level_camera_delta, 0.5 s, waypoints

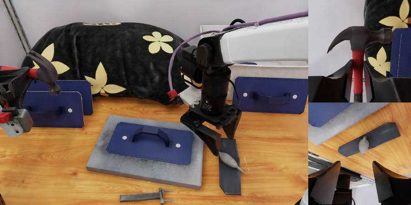R 161 464 368, 4 100 -7, 69 2 72, 65. L -306 312 449, 69 1 73, 1 100 -2, 22. Camera 549, -1 67 75, 100 2 0

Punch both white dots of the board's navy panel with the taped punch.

R524519495499504497501 L500500500500500500478
